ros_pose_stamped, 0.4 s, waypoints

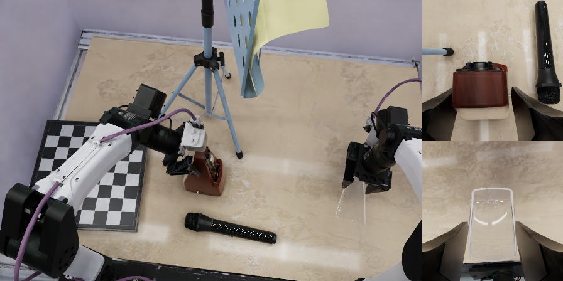R 294 -321 63, 6 0 -100, -16 -99 0, 56. L 287 90 148, -5 -86 -51, -100 5 1, 60. Camera 0 32 918, 40 4 -91, 11 -99 0
right_pose: {position: {x: 0.2938, y: -0.3205, z: 0.0626}, orientation: {x: -0.996, y: 0.082, z: -0.029, w: 0.000}}
right_gripper: {position: 0.0560}
left_pose: {position: {x: 0.2872, y: 0.0902, z: 0.1485}, orientation: {x: 0.599, y: -0.628, z: 0.340, w: 0.363}}
left_gripper: {position: 0.0599}

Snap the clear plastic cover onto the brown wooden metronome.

right_pose: {position: {x: 0.2879, y: -0.2517, z: 0.0954}, orientation: {x: -0.975, y: -0.113, z: -0.189, w: 0.024}}
right_gripper: {position: 0.0152}
left_pose: {position: {x: 0.2872, y: 0.0900, z: 0.1485}, orientation: {x: 0.599, y: -0.628, z: 0.340, w: 0.363}}
left_gripper: {position: 0.0184}
